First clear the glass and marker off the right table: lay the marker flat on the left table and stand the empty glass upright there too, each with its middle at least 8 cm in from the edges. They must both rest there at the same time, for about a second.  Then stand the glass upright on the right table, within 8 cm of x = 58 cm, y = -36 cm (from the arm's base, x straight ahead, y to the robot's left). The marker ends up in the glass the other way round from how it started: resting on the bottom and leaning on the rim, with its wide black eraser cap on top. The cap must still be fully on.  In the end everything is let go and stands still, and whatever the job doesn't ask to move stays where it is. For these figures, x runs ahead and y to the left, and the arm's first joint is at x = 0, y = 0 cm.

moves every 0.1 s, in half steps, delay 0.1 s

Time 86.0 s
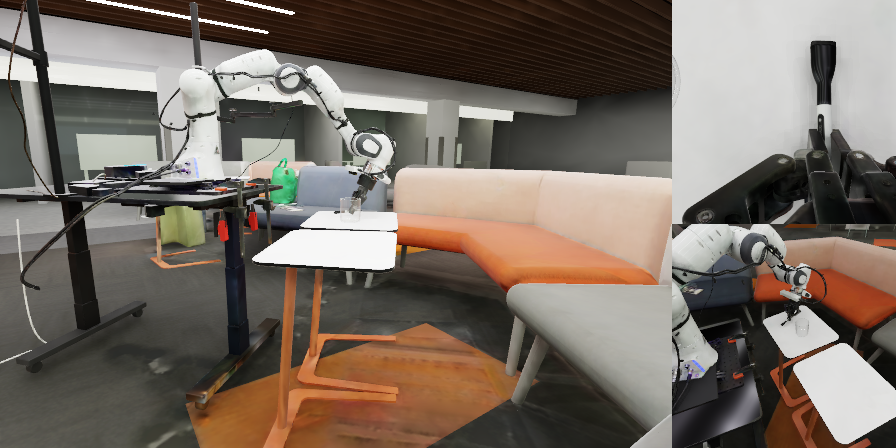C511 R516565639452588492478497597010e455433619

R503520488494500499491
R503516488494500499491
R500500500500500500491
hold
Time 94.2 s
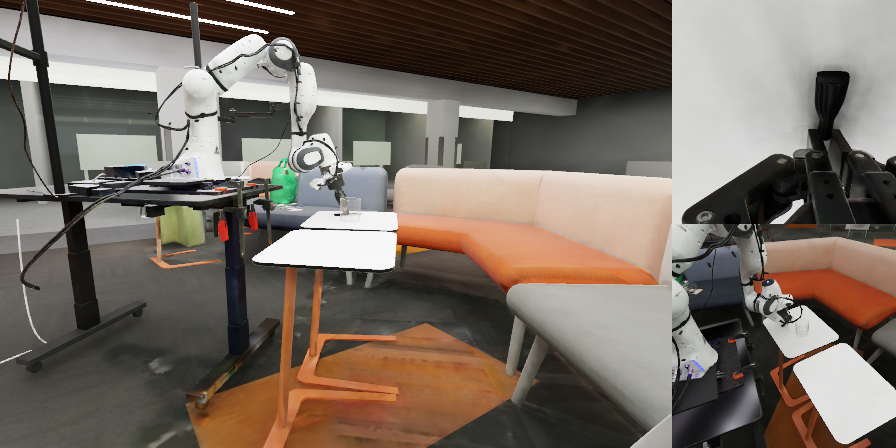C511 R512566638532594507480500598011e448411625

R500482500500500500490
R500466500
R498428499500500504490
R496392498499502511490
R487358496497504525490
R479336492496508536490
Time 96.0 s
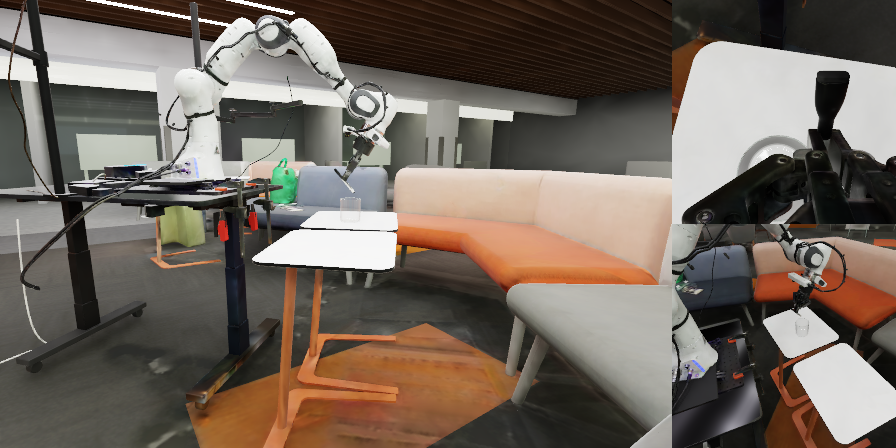C511 R508527609447585502503499600011e444399603

R500488460498498508490
R497486474498496508490
R496486480497496505490
R495488482497496505490
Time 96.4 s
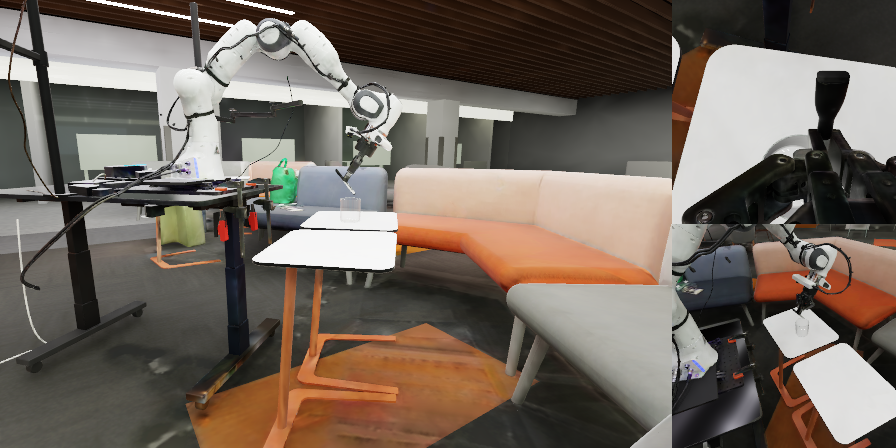C511 R508527605445584503504499600011e446402602

R494490481497498505490
R494490481497498505490
R495492482
R496496485
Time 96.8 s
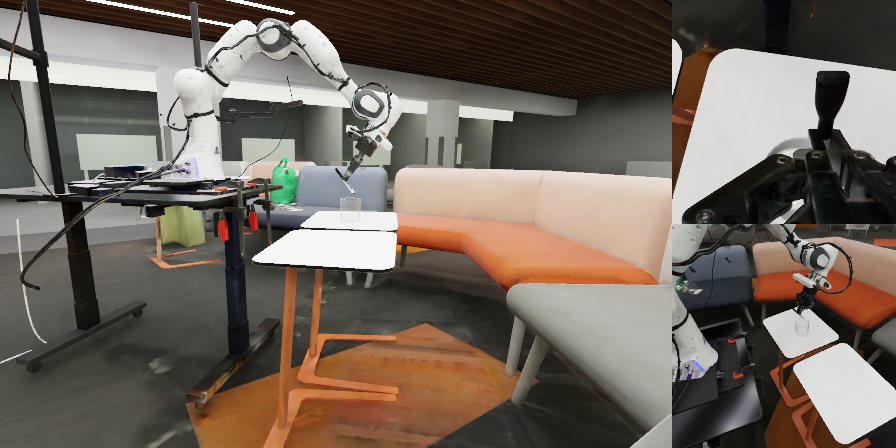C511 R508527604444583503503499600011e446402602

R498498490
R498500495
hold
hold
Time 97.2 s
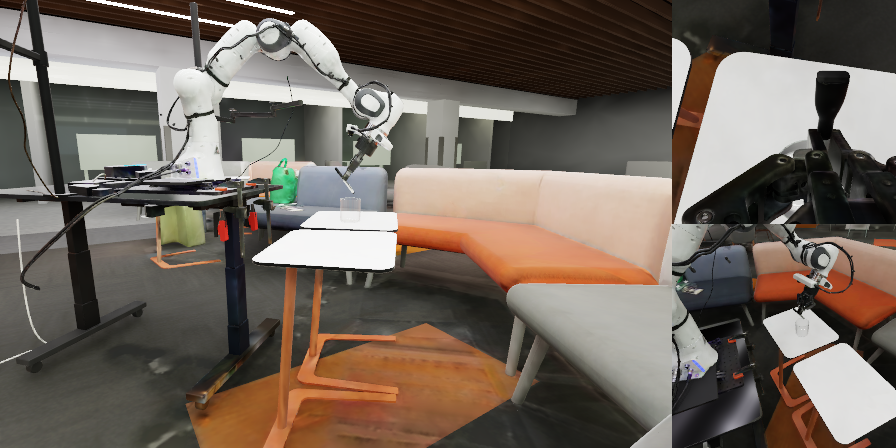C511 R508526602443582502502500600011e446403601

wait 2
R504516500
R509532500
R518566500
R526594501
R530606501
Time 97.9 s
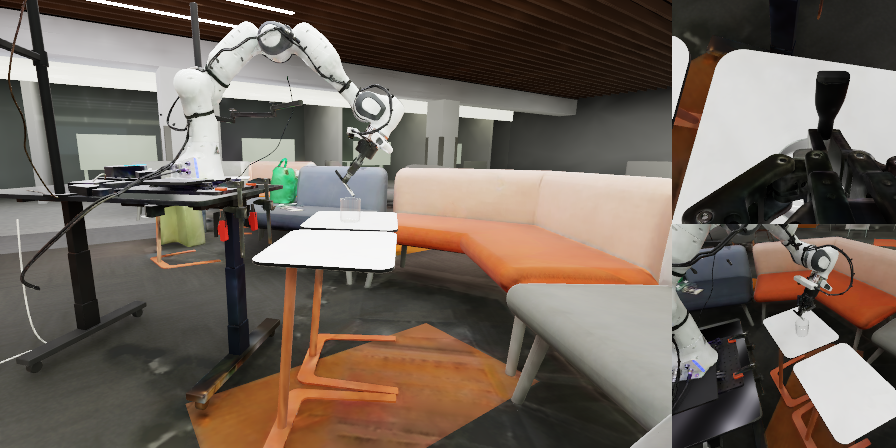C511 R508530602442582502502500600011e448406601

R533608500
R529590501
R526572501
R524554501
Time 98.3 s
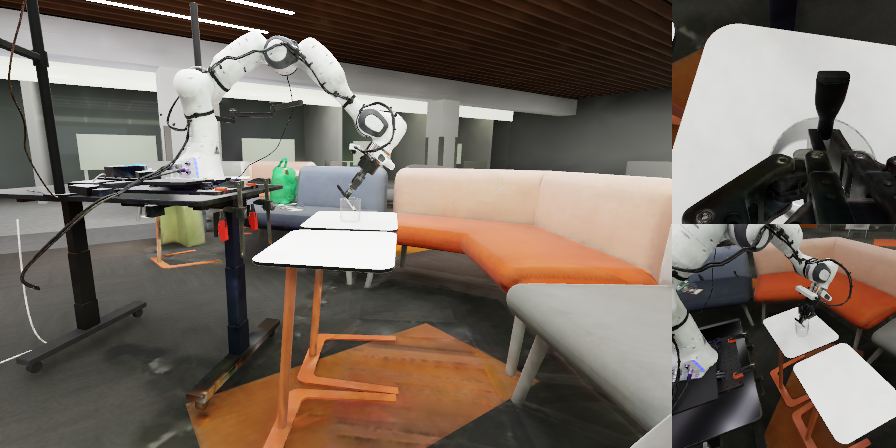C511 R510544602441581502503500600011e452417601

R521540502498500495490
R519532502498500495490
R517526502498500495490
R514520503
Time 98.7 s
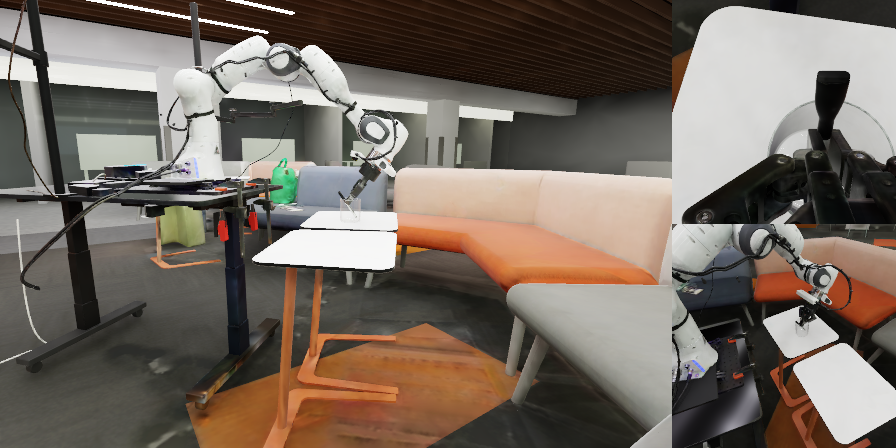C511 R511549602441581502503500600011e454422601

R512514503
R510510503
R510508503
R510508503
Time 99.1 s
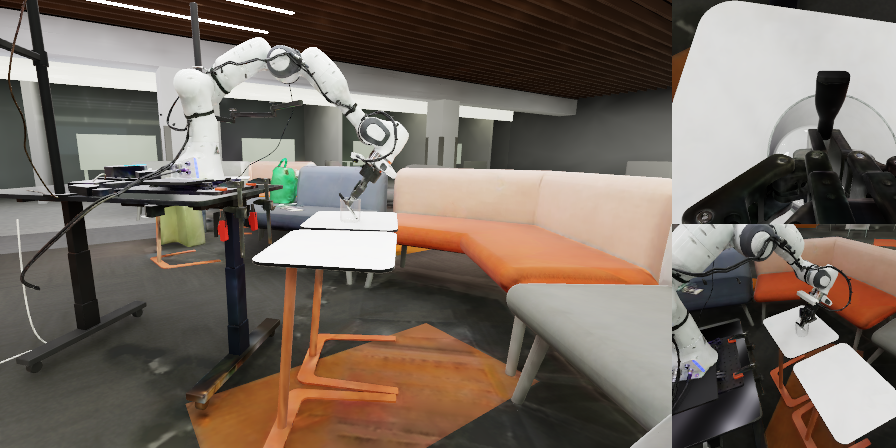C511 R511551602441581502503500600011e454423601

R509508504
R507506503
R504506502
hold
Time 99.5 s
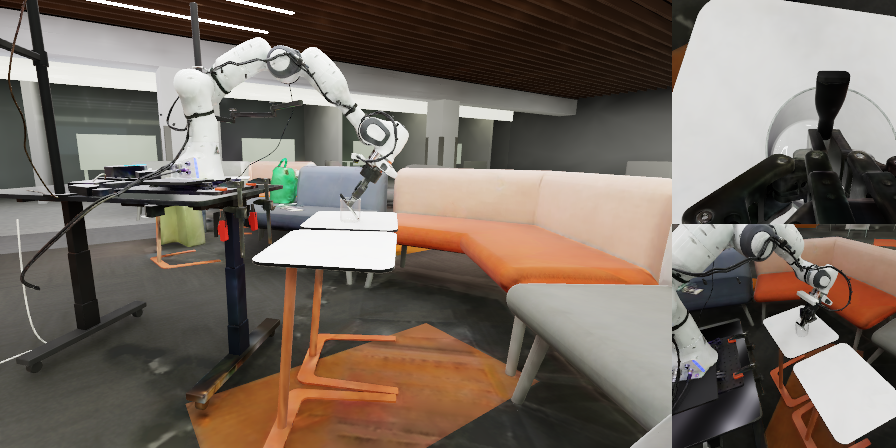C511 R512551602443582502502500600011e454423601

hold
hold
hold
hold
R497498501500500500516
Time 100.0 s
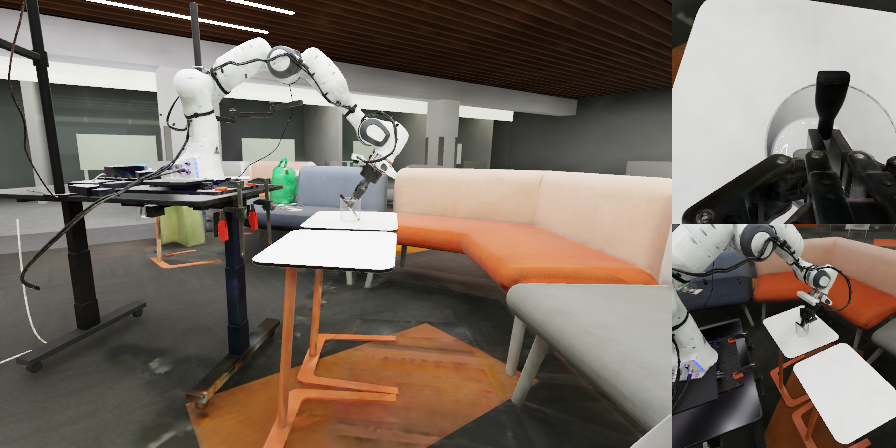C511 R513552602443582501502500600011e455424602

R497496501500500500516
R497496501500500500515
R497496501500500500507
R506484501
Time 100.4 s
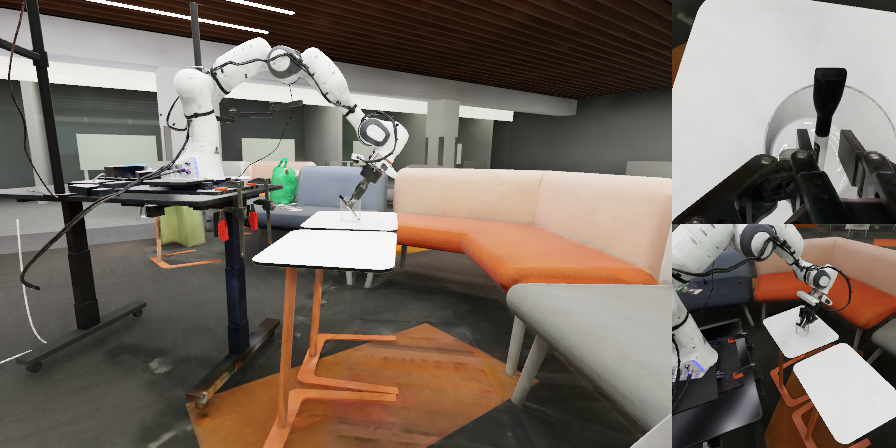C511 R513552602443582501502500600026e455424602

R515470501
R533444500
R547418503
R536418513500500487500
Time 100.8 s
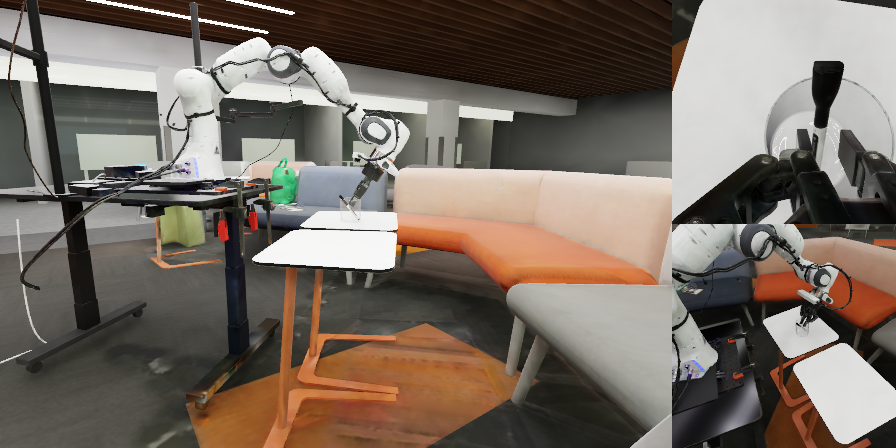C511 R515549602444583501502500600026e454422602

R519428525500500473500
R493450532500500453500
R472462535500500440500
R449468536500500436500
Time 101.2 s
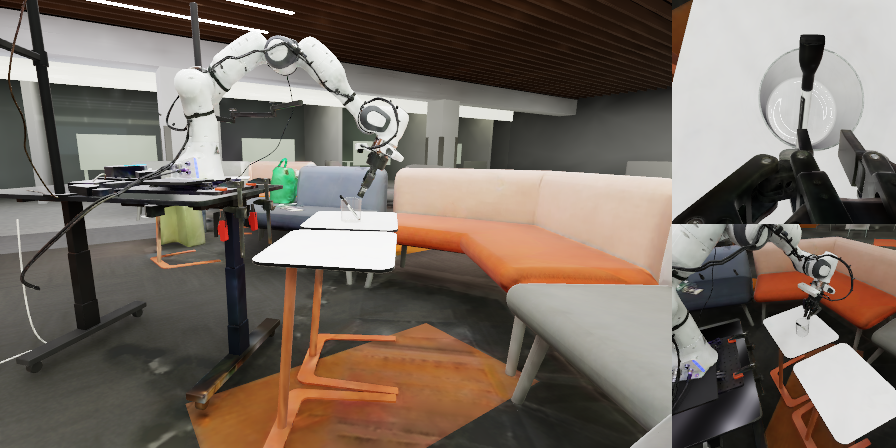C511 R523543604456590500502501600026e452415603

R415476532501500443500
R371504533500500462500
R352534530499500475500
R382554523500500487500
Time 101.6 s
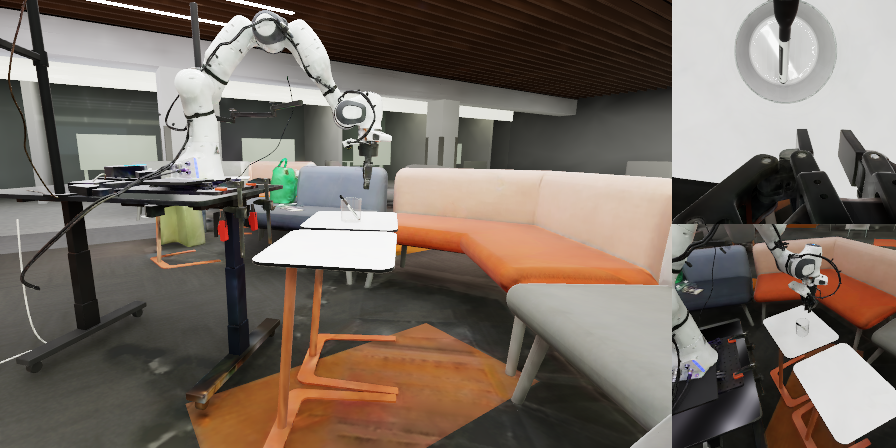C511 R526537609495600500503500600026e442395604

R436550513500500491500
R476542504
R499540497
R509536495
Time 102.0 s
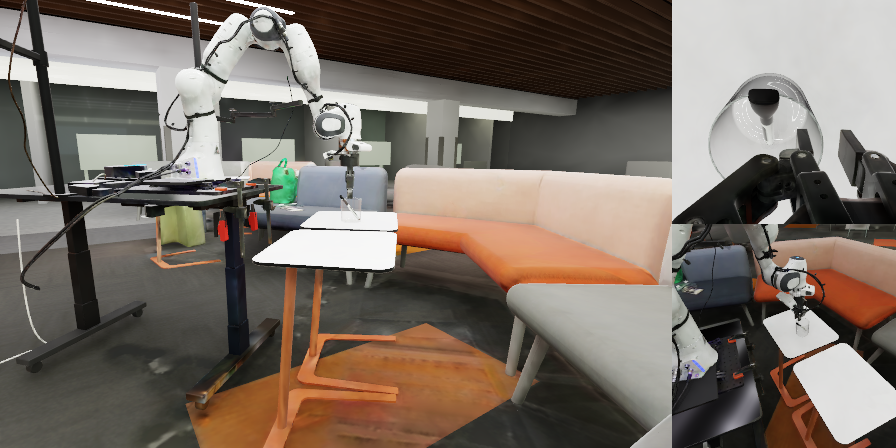C511 R514545612499600501502499600026e439392606

R511536496
R514526498
R516516499
R518508500
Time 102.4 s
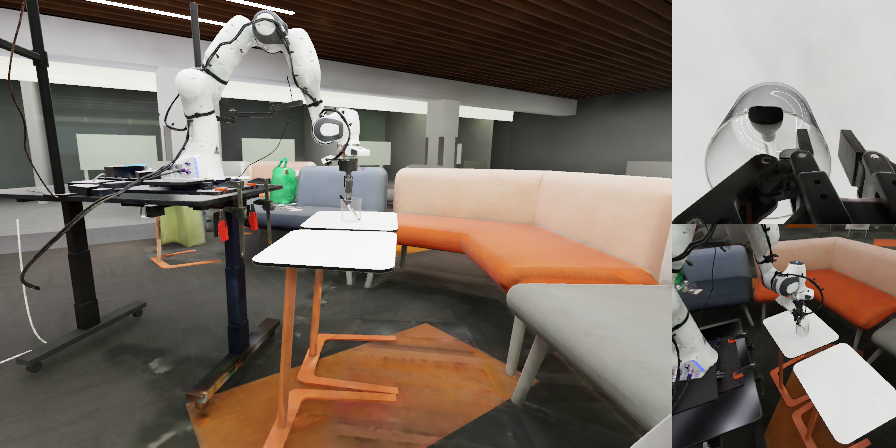C511 R513550612499600501503499600026e441395606

R520504501
R520504501
R518504500
R514506498
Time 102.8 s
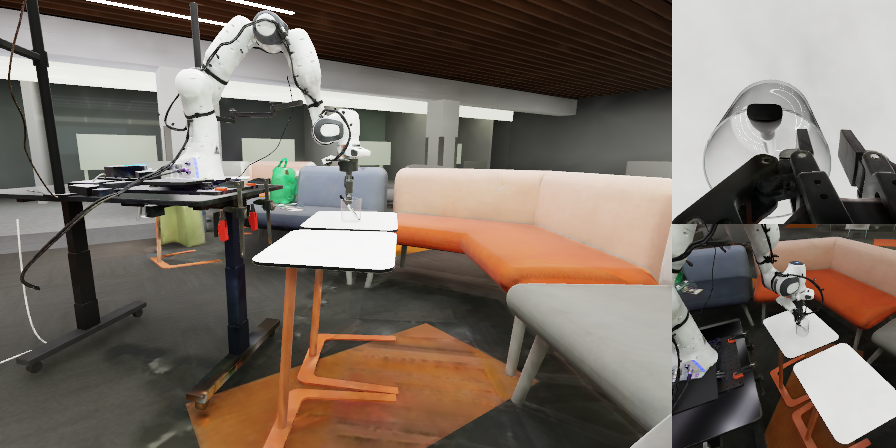C511 R513550612500600501502499600026e442395606

R509506500
R503504499
hold
hold
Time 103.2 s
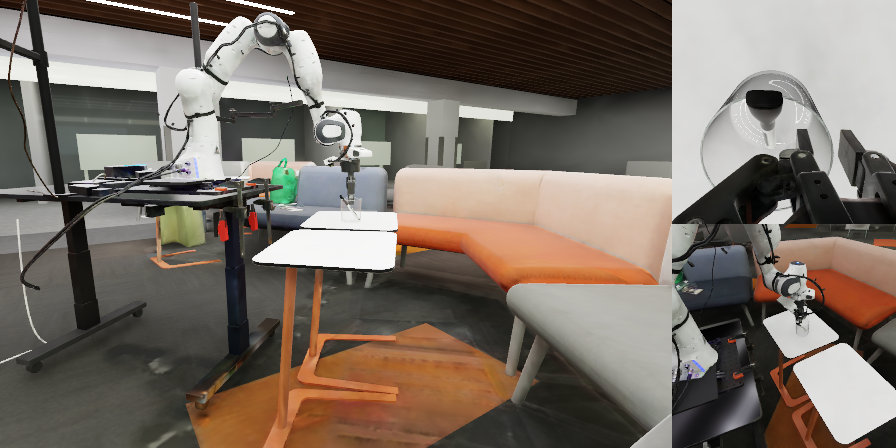C511 R515551612501600500502500600026e443396606

R496498498
R496496500
R496498500
R497496501
R498496499
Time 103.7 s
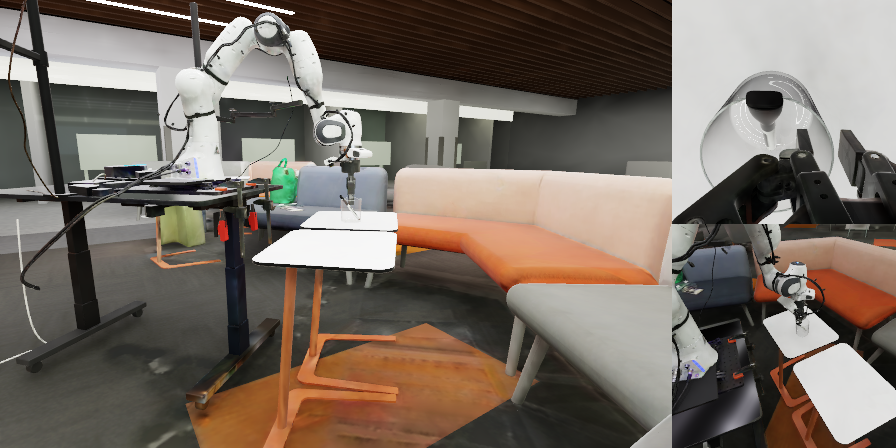C511 R515551612500600500502500600026e443397606

hold
hold
hold
hold
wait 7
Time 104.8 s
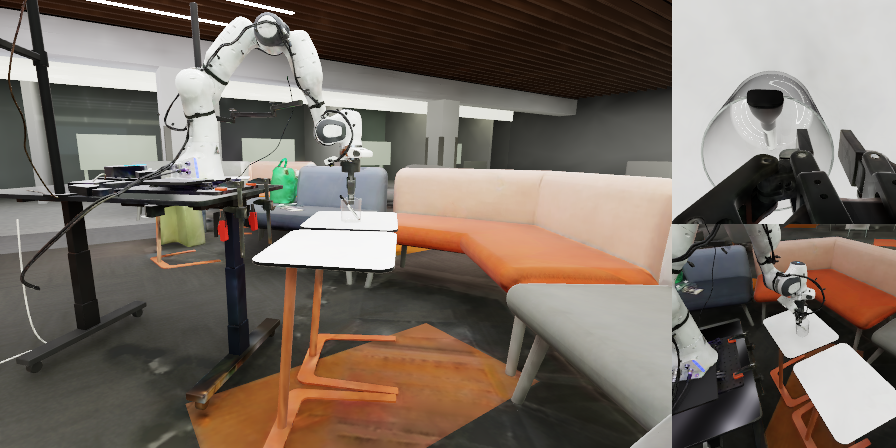C511 R515551612500600500503500600026e443397606

hold
R497500501500500500474
R497498501500500500474
R497498501500500500477
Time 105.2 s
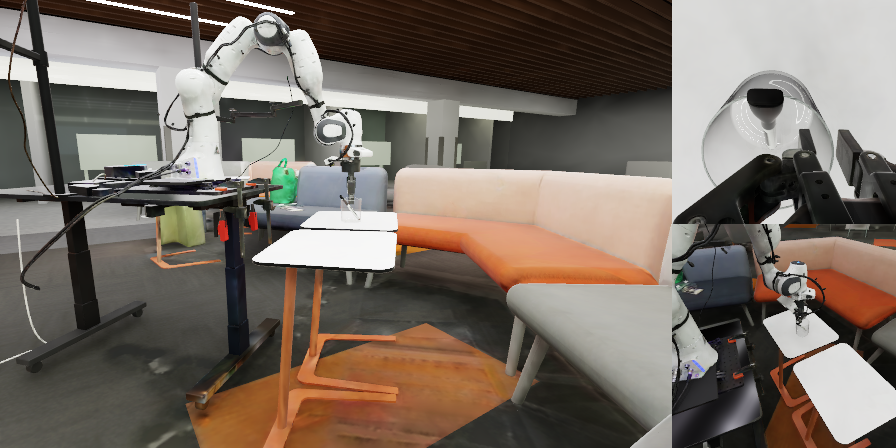C511 R515551612500600500503500600019e443396606

R497498501500500500486
R497500501500500500495
R497502501
hold
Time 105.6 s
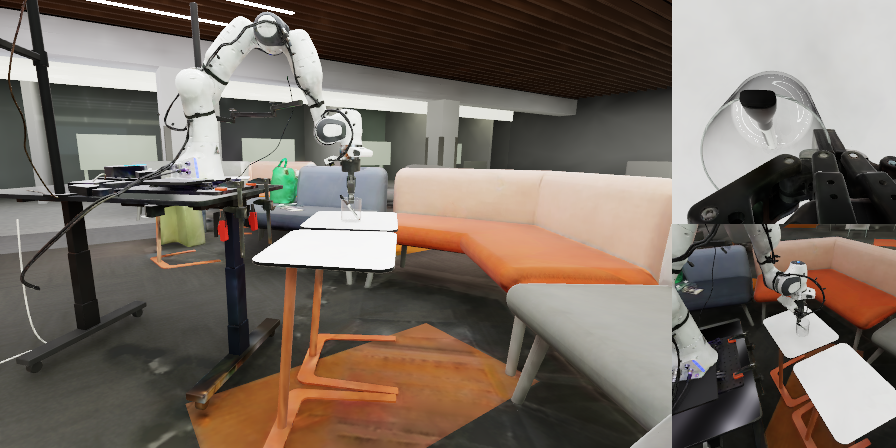C511 R515550612500600500503500600004e442396606

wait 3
R497486501
R497470501
R497438488500502500497
R499408475500506500497
R494406430500510500497
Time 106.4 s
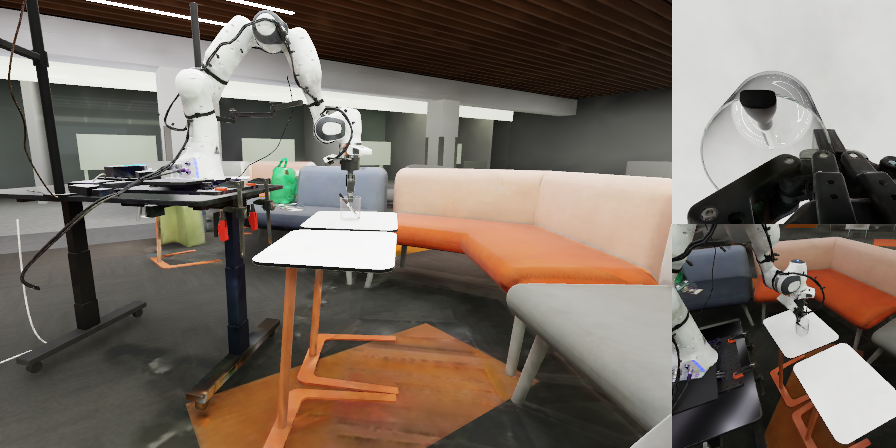C511 R515548611499600500503500600004e441394605

R485414388501514498497
R477444351503518499497
R471470330503520499497
R473486327504524500497
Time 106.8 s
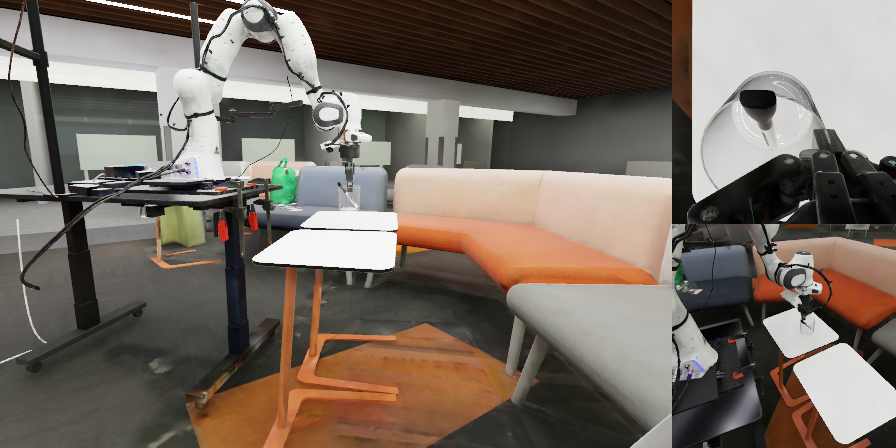C511 R514537599500600499509501600003e435387601

R476492330504528500497
R482494336504530497497
R485492337504532497497
R492492338504534497497
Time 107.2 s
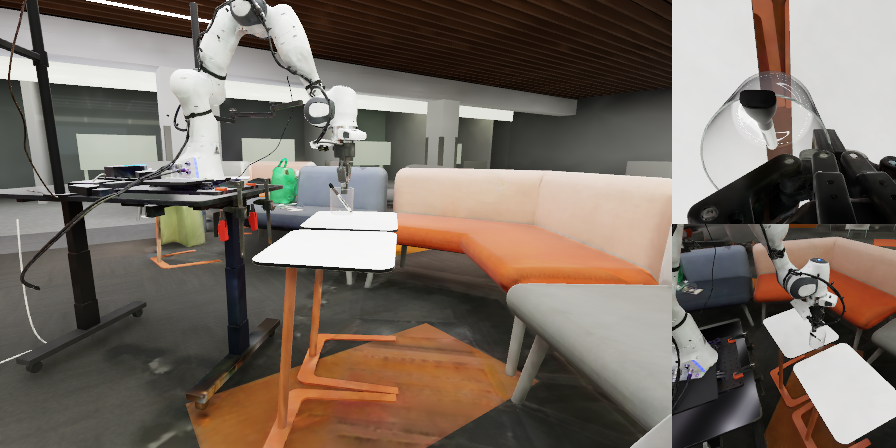C511 R507537571499600499525502597003e432386591

R495494335504536497497
R500496331504534497497
R503502328504532497497
R504508326504528497497
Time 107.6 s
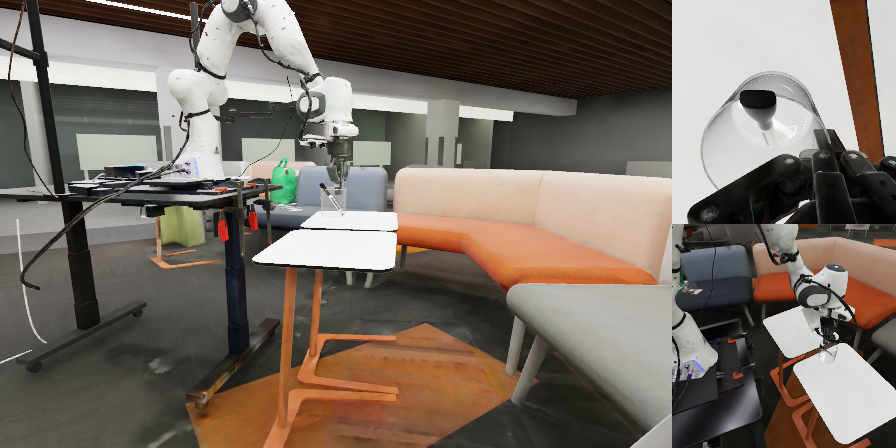C511 R502534542499600499546502589003e429386581

R505512325504524497497
R506514323504520497497
R507516321504516497497
R509520331504512497497
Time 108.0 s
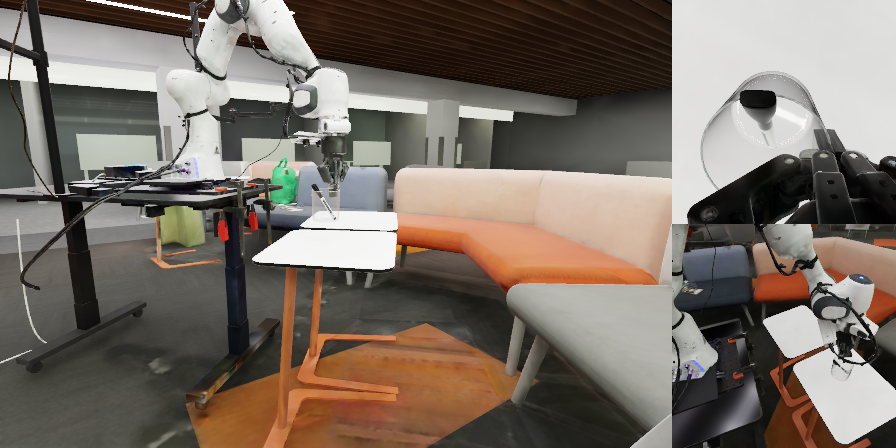C511 R498534517498600499558502581003e429391572

R511524339502508496497
R515544372
R520562399
R522574435
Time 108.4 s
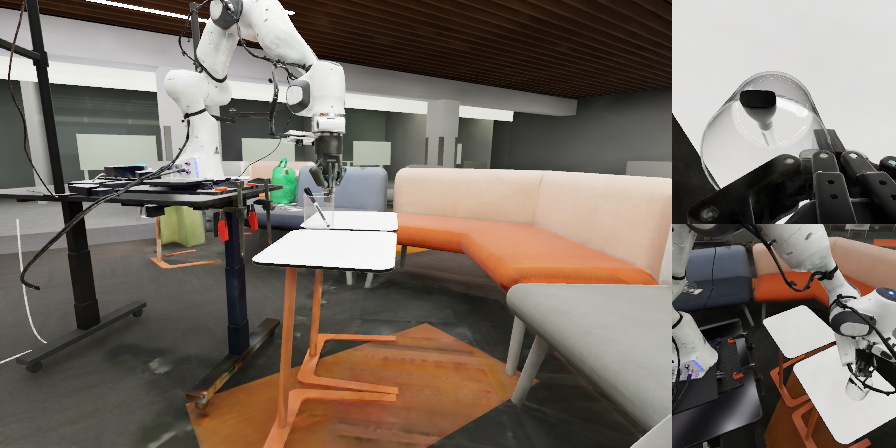C511 R494535495498600499563502577003e429398562

R526578459504496495497
R527568476504496495497
R528556483503496495497
R529544485503498495497
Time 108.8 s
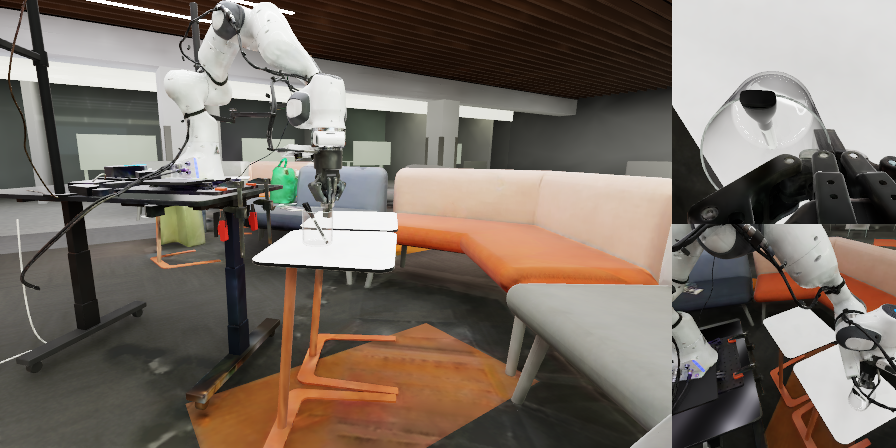C511 R494545490497600499563502577003e431406558

R527534486502498492497
R526528488502498492497
R524524487502498492497
R524520487502498492497
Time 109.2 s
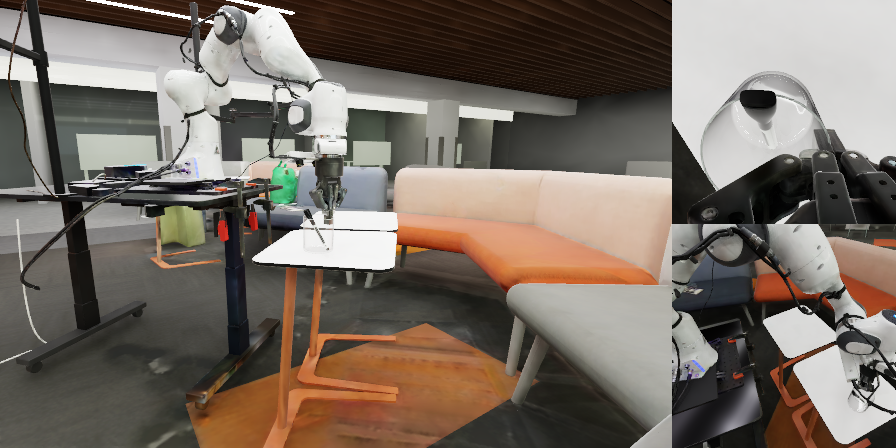C511 R495548489496600500563502577003e433410557

R524516487502498492497
R523514489502498492497
R521514488502498492497
R520514490502498492497
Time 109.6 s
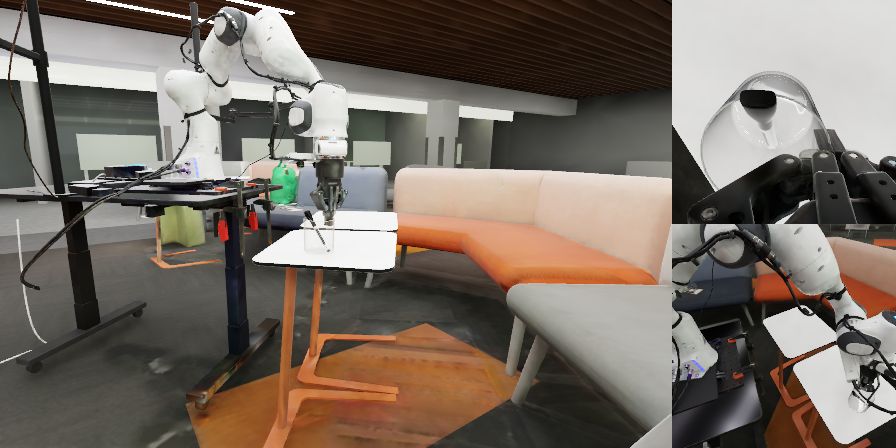C511 R495549489497600500563502577003e433410557

R518512491501496494497
R513510491
R507506495
R504504497
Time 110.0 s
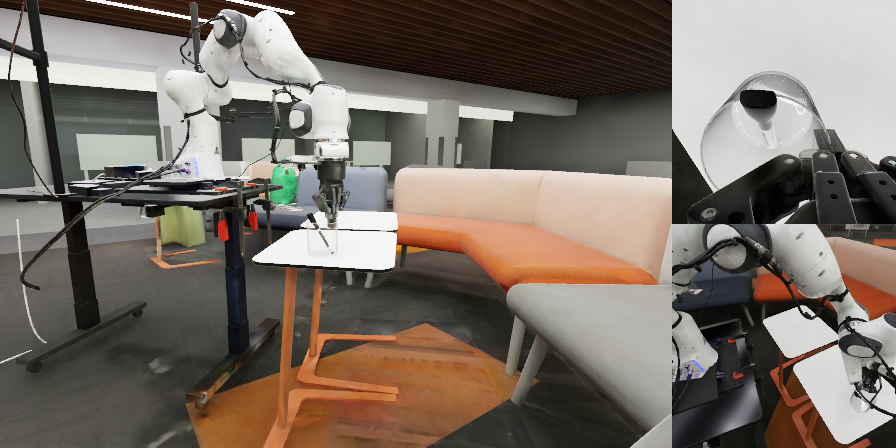C511 R497550488499600501562500578004e433412556

R501504503
R498504504
R498504504
R498504504
R498502504500500500529
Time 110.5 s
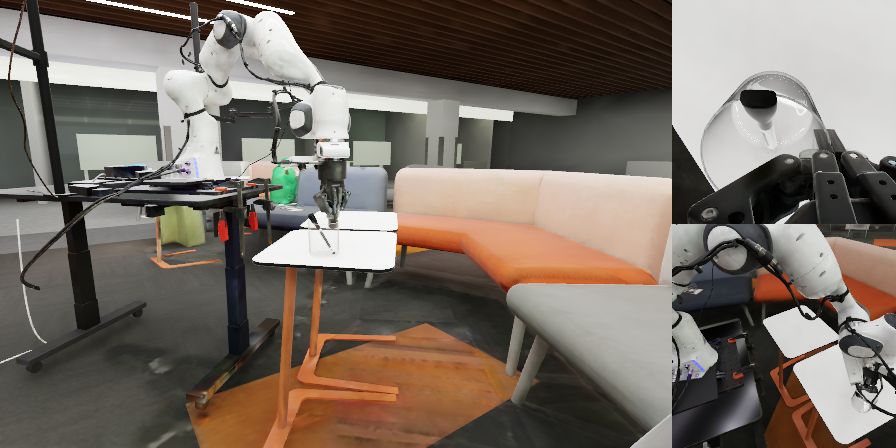C511 R498550487500600500562500578003e433413555

R498502504500500500529
R498502504500500500527
R497496501500502500518
R496476498500502500509
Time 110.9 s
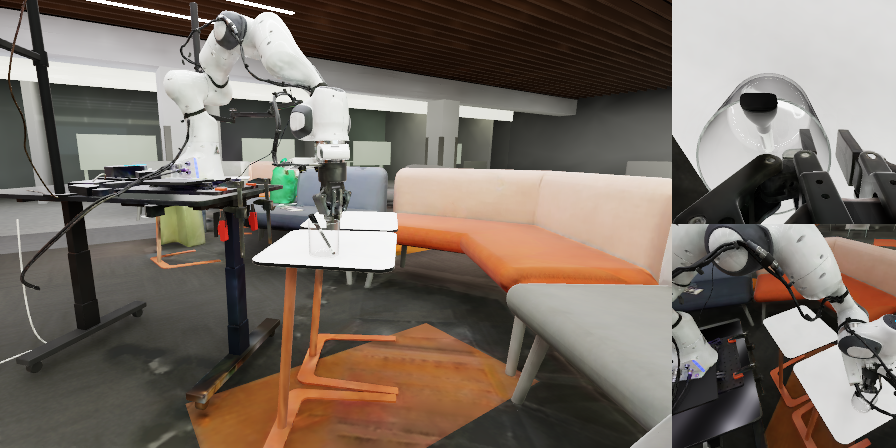C511 R498552488500600501562499578027e433413555

R498458499
R496418498
R495384502
R488354507
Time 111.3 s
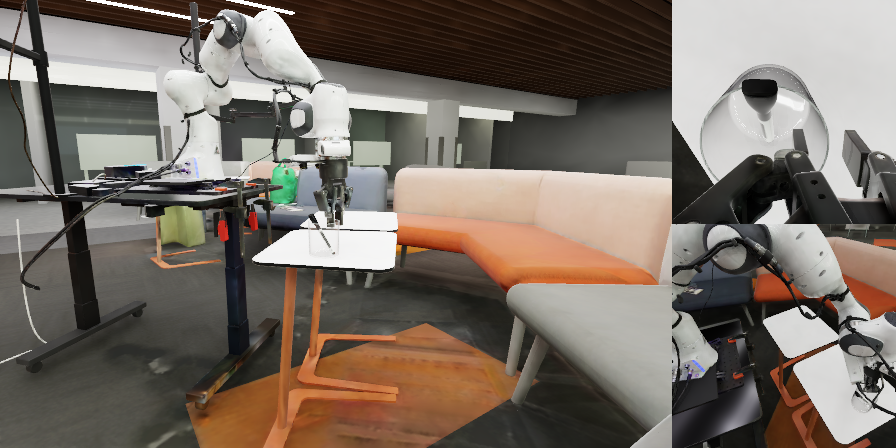C511 R499549487501600500562499578032e433412555

R478336514504500506500
R472346517504500506500
R468364520503500508500
R466400519502500510500
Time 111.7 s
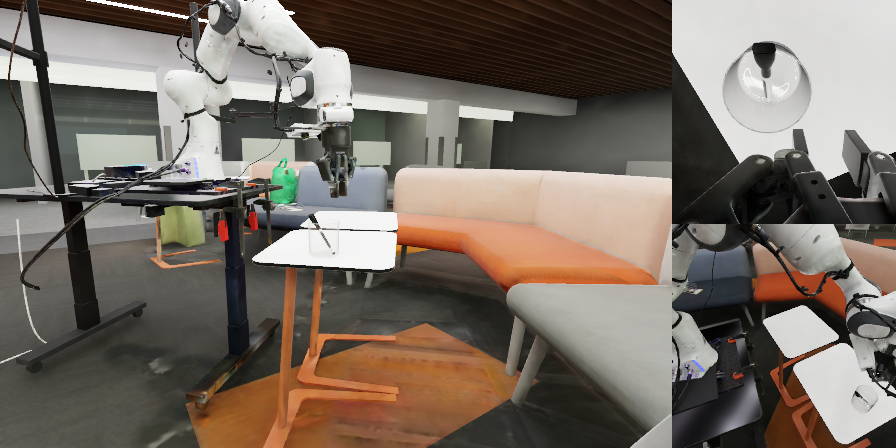C511 R502530485504600500562498578032e429402559

R466428519502500510500
R470458516500500509500
R471476515500500509500
R472486513500500509500
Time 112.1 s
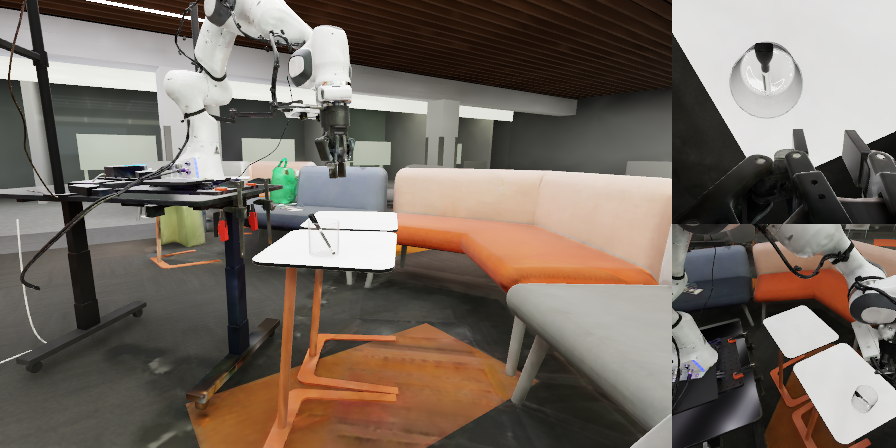C511 R501517486504600501562497578032e425395561

R474488512500500509500
R476486508500500509500
R478484509498500508500
R480484508498500508500
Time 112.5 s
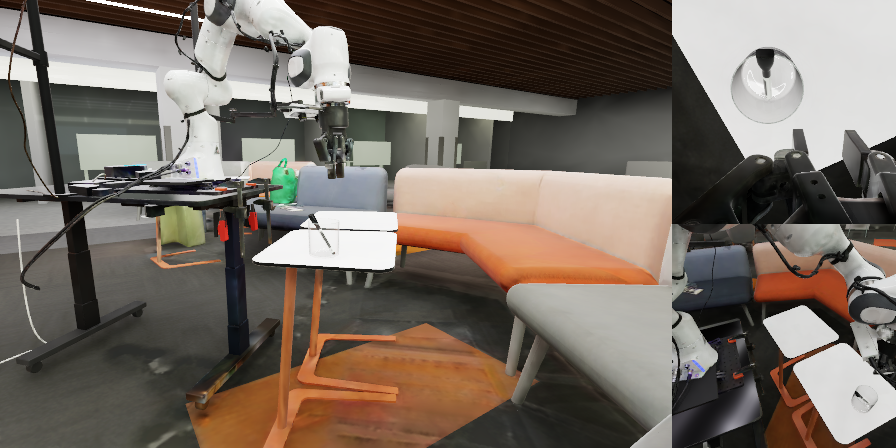C511 R500518487503600501562498578032e425394562

R488486507
R493490505
R496496503
hold
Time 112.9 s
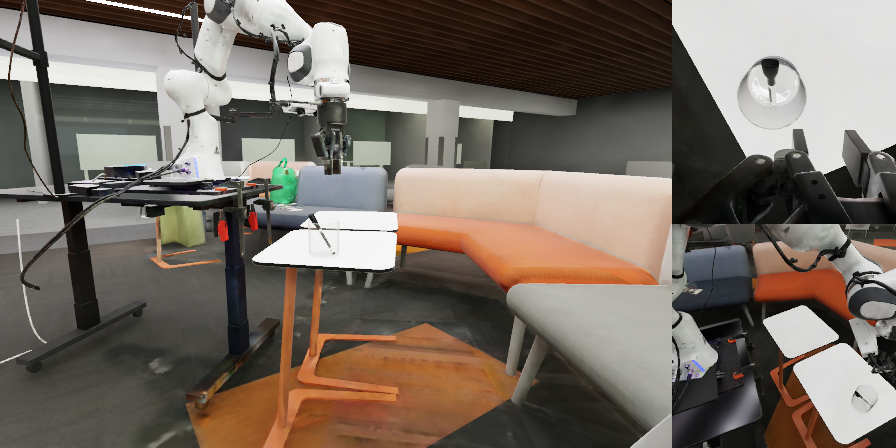C511 R498515488500600500562500579032e425392563

R501504498
R502504496
R504504497
R504504497
R504504497
R504504497
R504504497
R504504497
R504504497
R504504497
R504504497
R504502497
R504502495
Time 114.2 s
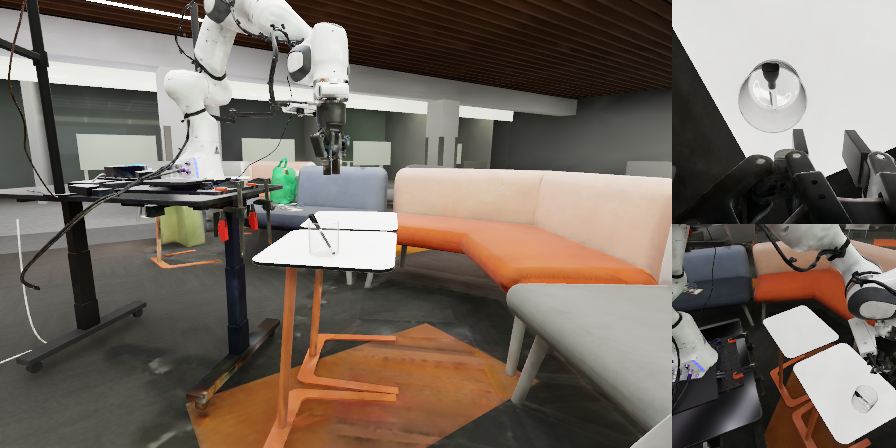C511 R497516488499600500562500578032e425392564

R504500495
R504500495
R504500495
R504500497
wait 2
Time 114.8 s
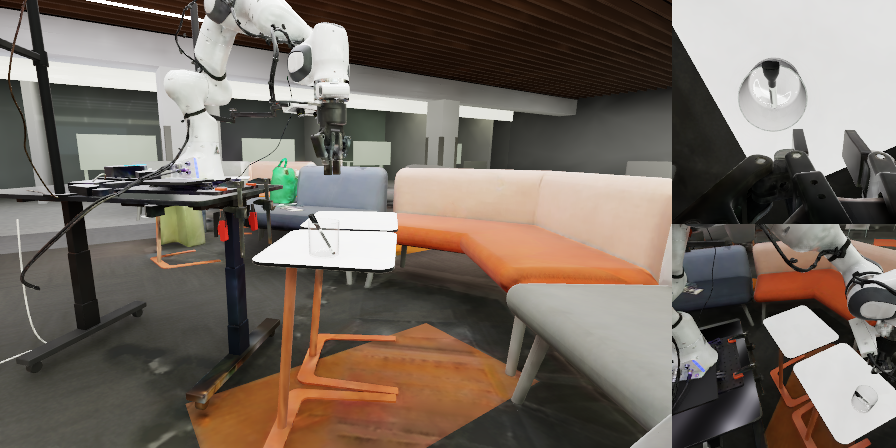C511 R497516488500600500562500578032e425392563

hold
hold
hold
hold
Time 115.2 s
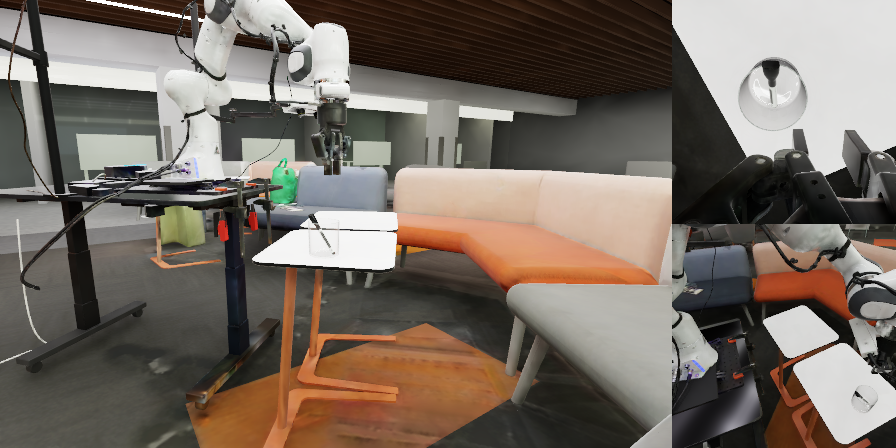C511 R498516488500600500562500578032e425392563

hold
hold
hold
hold
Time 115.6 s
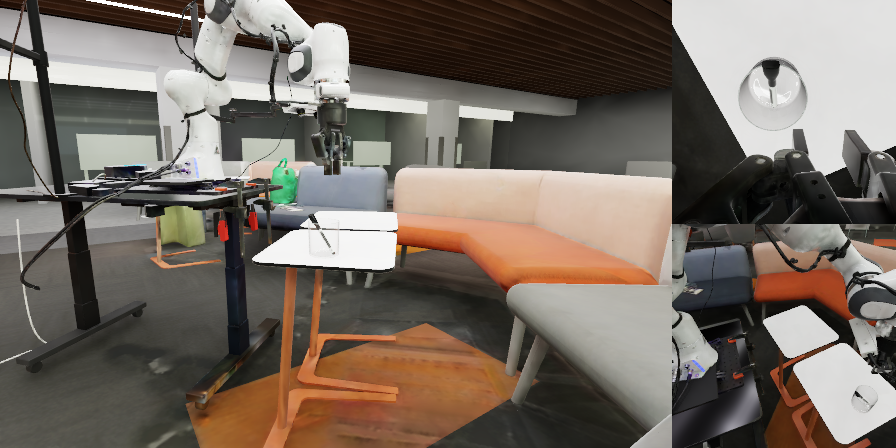C511 R498516488500600500562500578032e425392563

done
